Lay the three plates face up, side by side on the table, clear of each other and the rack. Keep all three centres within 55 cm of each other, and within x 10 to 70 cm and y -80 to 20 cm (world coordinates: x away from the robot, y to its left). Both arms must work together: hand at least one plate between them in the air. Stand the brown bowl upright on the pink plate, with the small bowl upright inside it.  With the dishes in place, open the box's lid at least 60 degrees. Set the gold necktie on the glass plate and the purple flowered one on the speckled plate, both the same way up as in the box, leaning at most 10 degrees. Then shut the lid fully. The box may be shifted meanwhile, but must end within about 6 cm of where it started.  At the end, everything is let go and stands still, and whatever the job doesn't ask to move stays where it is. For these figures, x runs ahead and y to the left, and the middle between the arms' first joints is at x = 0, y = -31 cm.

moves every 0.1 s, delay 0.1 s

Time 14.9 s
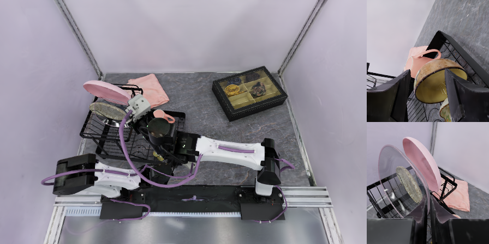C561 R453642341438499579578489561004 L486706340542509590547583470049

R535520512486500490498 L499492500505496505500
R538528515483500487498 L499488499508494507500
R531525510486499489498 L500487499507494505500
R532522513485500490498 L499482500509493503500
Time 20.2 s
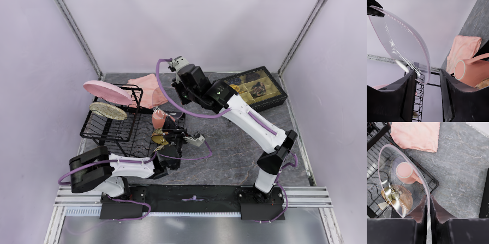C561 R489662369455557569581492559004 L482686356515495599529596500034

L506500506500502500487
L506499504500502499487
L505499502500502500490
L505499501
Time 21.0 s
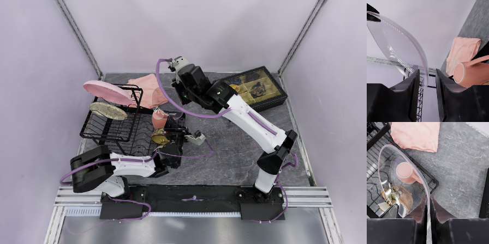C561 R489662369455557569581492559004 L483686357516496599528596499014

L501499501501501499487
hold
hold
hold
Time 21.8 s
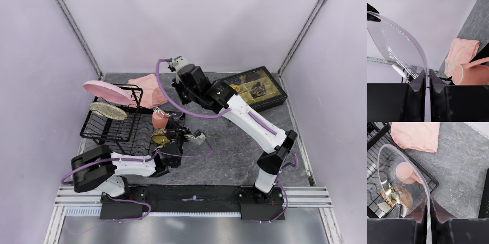C561 R489662369455557569580492559004 L483686358516495599531595500003

R500501499500500500519
R500501500499500500519
R500501499499500500517
R502503498 L498501499
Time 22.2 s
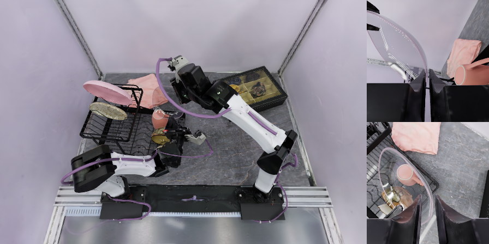C561 R489661370454556570581493559021 L484685358518495598527596500003

R502504498 L497502499499498498498
R502505498 L497502499499498497498
R502504498 L497502499499498497498
R502504498499499498508 L497502499499498498499
R502504498499499498508 L497501499
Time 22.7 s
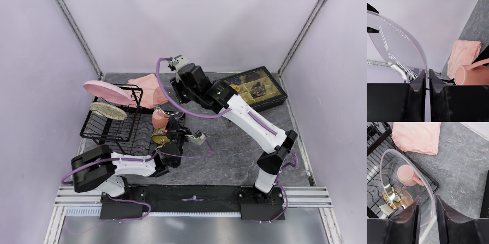C561 R489661370455556569581493559023 L484685358518495598528596500003

R502504498499499498506 L497501499
R501503498
R501503499
hold
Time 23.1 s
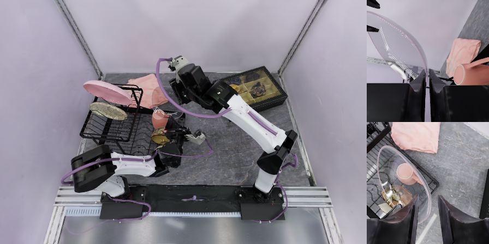C561 R489662369455557569581493559029 L483686358516495599529596500003

R504496493
R509490486
R516482477501500500505
R524473469502500501505
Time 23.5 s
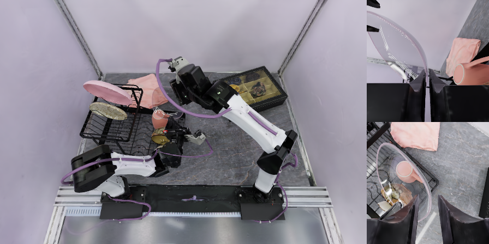C561 R490663368456559568580492559030 L483686358516496599528596500003

R523471471503500502500
R530469473508500500500 L506504507497502502499
R536475479511501498500 L513510515493503504499
R542480482514501495500 L520515522490504505498
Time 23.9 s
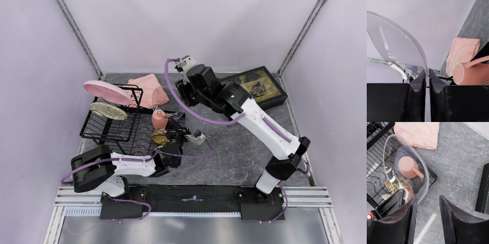C561 R498654361454555570580491559034 L484688358517498599526597497003

R531483487512501496500 L519509520492503503499
R532477492515500497500 L522512523490504504498
R533475496517500497500 L524519525488504506499
R540478497518499494500 L528521531486505507498
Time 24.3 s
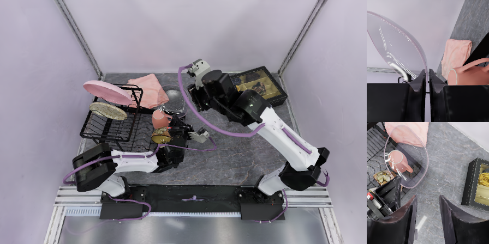C561 R508651356456551574578481559034 L489691363520508598521597488003

R534478499516500496500 L523518526489503505499
R536474502518500497500 L523520525488504506499
R538476503518500496500 L522521525488504506499
R543480504518500494500 L526520531486504506499
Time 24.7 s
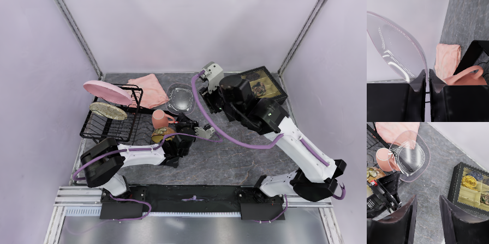C561 R519647355457543580576470557034 L496697370523521595513596475003

R533481503515499496500 L520515526489502504498
R532478501516498497500 L519517525489502505498
R531479501516497496500 L519519524488502505499
R537481502517497494500 L522521529487503506498
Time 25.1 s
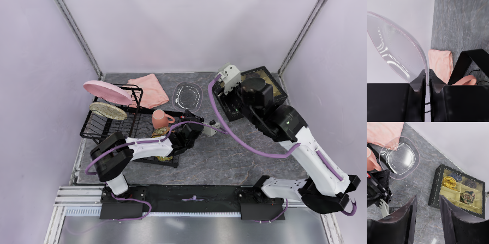C561 R531643356460535585575459552034 L502703376525534591506593464003

R528482501514497496500 L517516525489501504499
R527479499515496496500 L514518522489502504499
R527479499516495495500 L514519521488502505499
R533481500516495494500 L518520525487502505499
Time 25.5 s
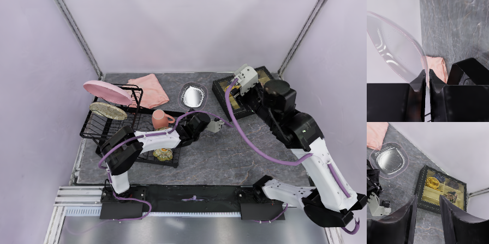C561 R543639356462526589573450547034 L507709381526546585499588452003

R526483500514496495500 L514516523490501504499
R509485498511494497500 L513522523487501506499
R494490499507493499500 L513528523485502508499
R490496502504494499500 L512523522487502506499
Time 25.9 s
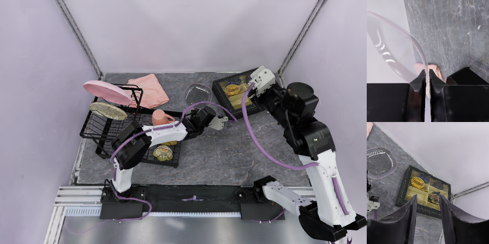C561 R552635356463519591571443541034 L513715387525558577492581442003

R493498503503496500500 L509528520486502507499
R495498503503497500500 L504529515485502508499
R496498504503498501500 L507526516486502508499
R496498503 L504524514490501505499
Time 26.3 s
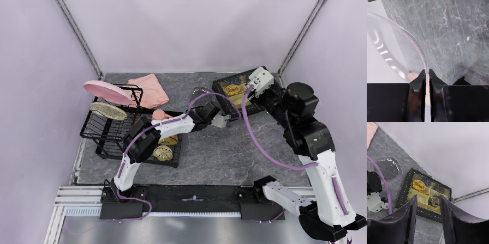C561 R551636356460519590569442543034 L517724391523570567484571431003

R498497501 L499522509494500504499
R499496500 L496518507497499503499
R501497499 L497513509
L498512510500499501499
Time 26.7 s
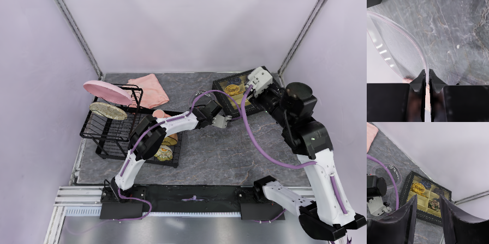C561 R550635357460517590570442542034 L517730391521575562481566427003

L498511511
L499512511
L498512512501498500499
L498510512
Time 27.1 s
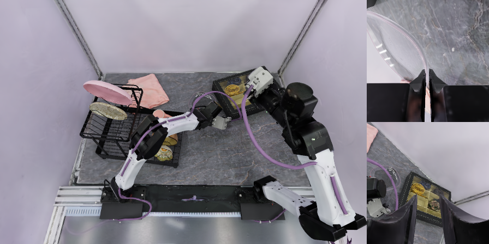C561 R550634357460516590570442542034 L517732391521577561480564426003

L498507513
L499504513
L499502513502498498499
L499501513502498498499
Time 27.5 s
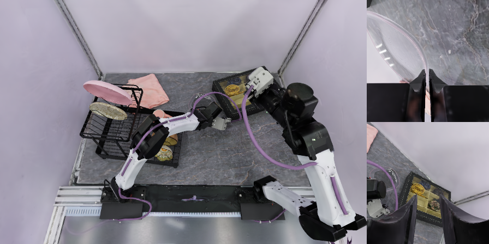C561 R550634357460516590570442542034 L517734391520577560479563426003

L499501513502498499499
L499500512502498499499
L501498509
L503494506503500498499
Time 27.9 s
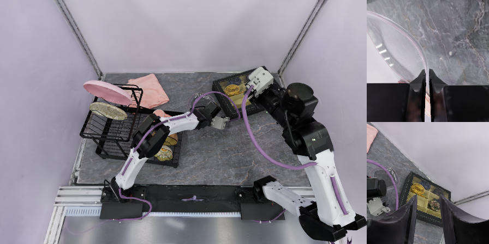C561 R550634357460516590570442542034 L515736393519578560481563425003

L504491503503500498499
L503493502
L501494500
L500495500
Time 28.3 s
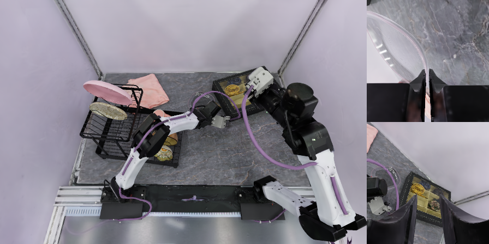C561 R550634357460516590570442542034 L516736394521576561482565426003

L500495500
L500496500
L500496500
L500496500
L499496500
L499496500
L499497500
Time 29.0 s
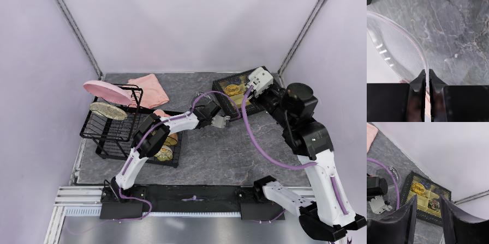C561 R550635356460517590570442542034 L516735394520576562482565426003

L500497500
L500497499
L500497500
L500497500
L500497500
L500497499
L500497500
L500497500
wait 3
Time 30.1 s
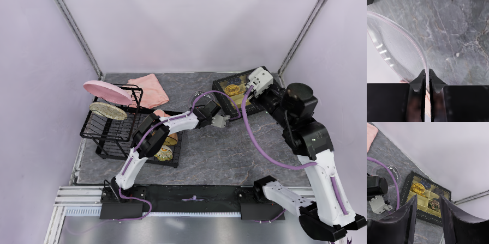C561 R550635356460517590570442542034 L516734394520575562482566427003

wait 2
L497510499496499500499
L495518499493498500499
L496521498493498500499
L497524498493498500499
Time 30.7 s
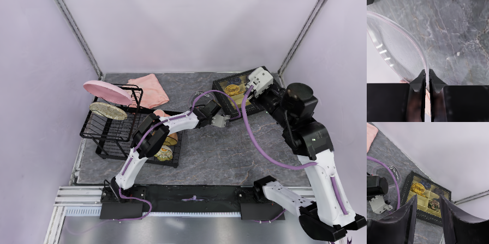C561 R550635356460517590570442542034 L516733394520576562482565426003

L497526497494499500514
L497526497494499500506
L498526498494499501514
L498526498494499501506
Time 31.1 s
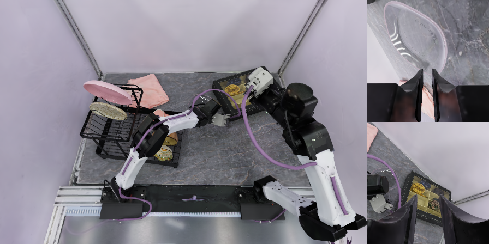C561 R550635356460517590570442542034 L516733395521576562483565426009

L496522494494499501510
L493523488493500502500
L490515480492500503508
L487505473492500503506
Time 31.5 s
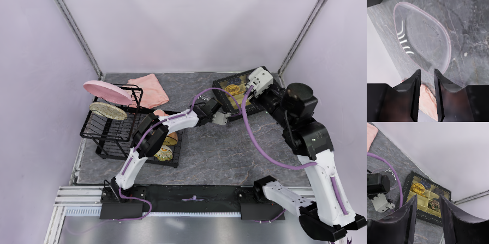C561 R550635356460517590570442542034 L517731396522574563484566427020

L485488468492499503508
L484476466492499503500
L481472460494496497505
L477473455494494493500
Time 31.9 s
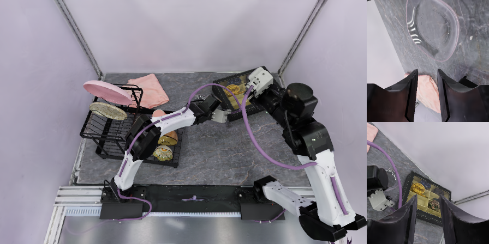C561 R550635356460517590570442542034 L515716391524573564488568428027

L470475452496491488500
L468477452496489485500
L468482454497488483500
L471485458497487482500
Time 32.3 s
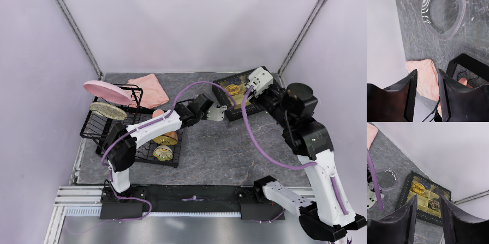C561 R550635356460517590570442542034 L506697379531565570506572431029

L472489461498487481500
L473490464498487480500
L473491466499487480505
L474489467499487480505
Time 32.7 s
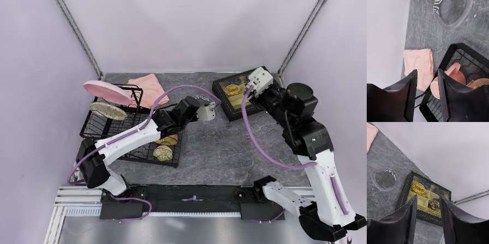C561 R550635356460517590570442542034 L495683368535553577531571437030

L476491470499487480505
L476495472499487480500
L475501475498487481500
L475504477498487482500
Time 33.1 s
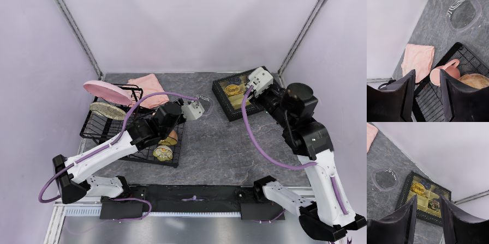C561 R550635356460517590570442542034 L486670358537537585556564447034

L476504480498487482500
L477504481499487483500
L478507483499487483505
L479510485498487484505
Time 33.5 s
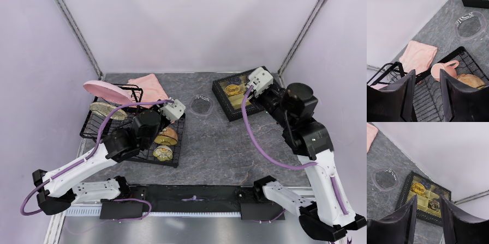C561 R550635356460517590570442542034 L475660351534522591576551460035

L481512488498487484505
L482512491499487484500
L484515492499488484500
L486514493500488484500
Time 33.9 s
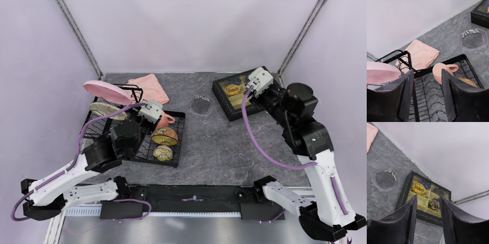C561 R550635356460517590570442542034 L464654345525510596590533473039

L488512495500488483500
L490511497501488483500
L493514500501488484500
L495516502501488484500
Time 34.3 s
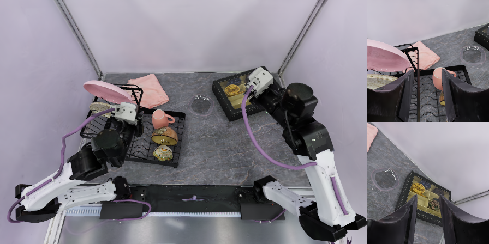C561 R550635356460517590570442542034 L454649342514499599598511486039

L496515503502489483505
L497513503502489483505
L499514504503489483505
L501514505503490483500
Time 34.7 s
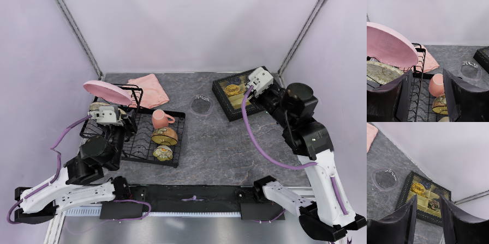C561 R550635356460517590570442542034 L447647340499492600599488500044

L504516508503490483500
L505516509503490483500
L507518515503491485500
L507522520503491487500
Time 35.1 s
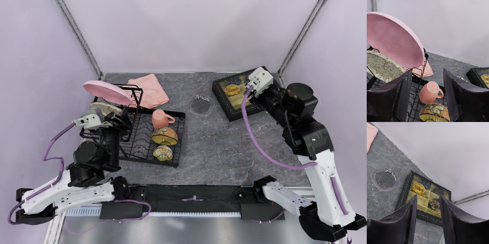C561 R550635356460517590570442542034 L442647341484488598593465511045

L509526526502495493500
L516529528
L523531529498506503500
L529532528497509506500
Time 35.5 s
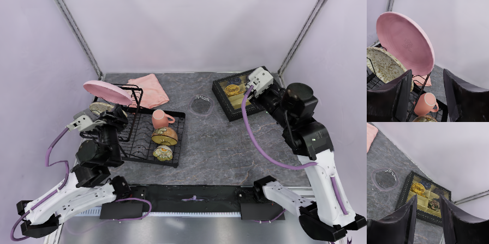C561 R550635356460517590570442542034 L435648345468485594585451521045

L532534527495511509500
L533537527493511511500
L532536526492510511500
L531537526492509511500
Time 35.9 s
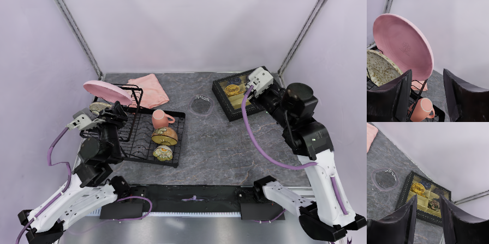C561 R550635356460517590570442542034 L435648347469483593584449518045

L531539526491509511500
L529539525491509510500
L527535523491508509500
L527533520492508509500
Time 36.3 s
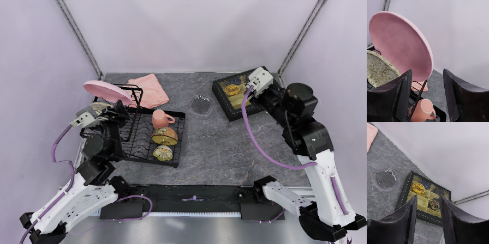C561 R550635356460517590570442542034 L436649350470482594585450518045

L527534519491508509500
L527534518491508510500
L526533518491507509500
L525533517491507509500
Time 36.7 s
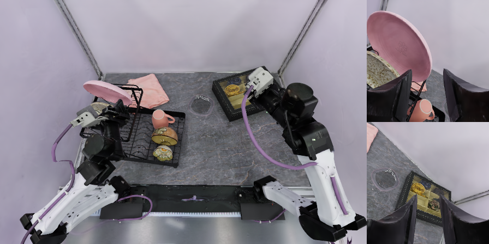C561 R550635356460517590570442542034 L437650350472483594585450516045

L522530516492506509500
L516521511494505506500
L507509504497503503500
hold
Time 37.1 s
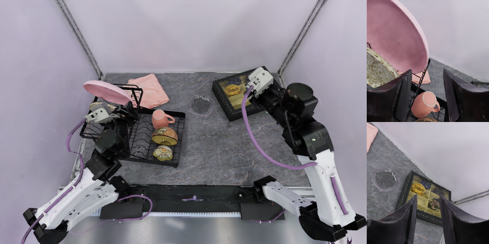C561 R550635356460517590570442542034 L443658355478488597590459515045

L498498498
L497498498
L497497498
L497497499
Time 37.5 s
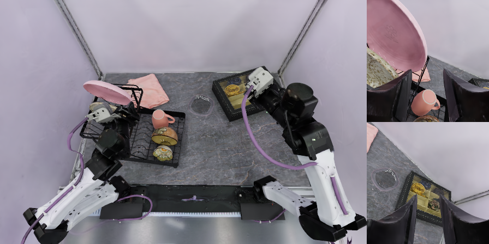C561 R550635356460517590570442542034 L443659354479488597590459514045

L498498499
L498498500
L498498500
L498498500
L498498500
L497503514499498500500
L496508528498498500500
L499509528
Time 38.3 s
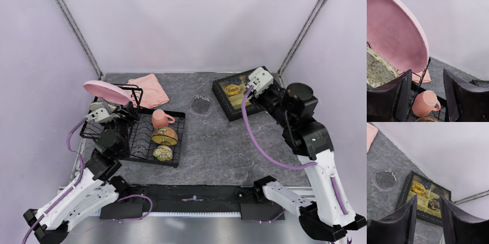C561 R550635356460517590570442542034 L440660357474489596589459519045

L505503532499503499487
L508493531503506497487
L505485527505506496488
L504482522506505496500
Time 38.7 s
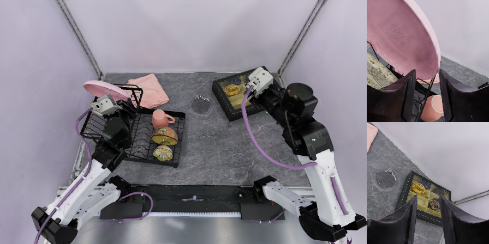C561 R550635356460517590570442542034 L438665366473494596590463523032

L507482512506506497488
L507483507506504497489
L506483505506503497492
L506483503506503497500
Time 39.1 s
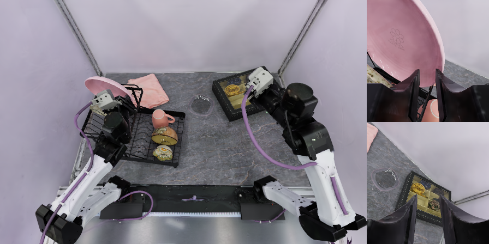C561 R550635356460517590570442542034 L439665369475495597590463521021

L506482502506503497500
L506482502506503497500
L506483502506503497480
L506485501506503497480
